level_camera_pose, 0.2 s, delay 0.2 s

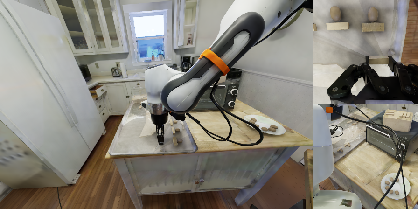R -4 383 348, 0 100 -4, 1 -4 -100, 47. Camera 428, -3 47 88, 100 7 0
R499596337500600496501496400047

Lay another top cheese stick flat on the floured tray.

R499600339500600500502500400007
